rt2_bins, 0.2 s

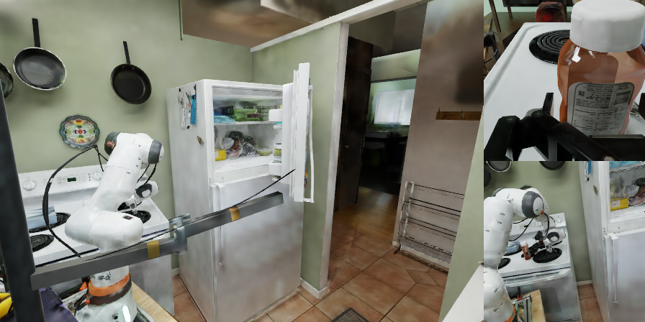R 127 520 63, -92 26 -29, 28 96 -2, 86. Camera -257 -764 587, 77 60 -20, 62 -79 0

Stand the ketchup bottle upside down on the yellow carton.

0 128 128 128 128 128 127 122
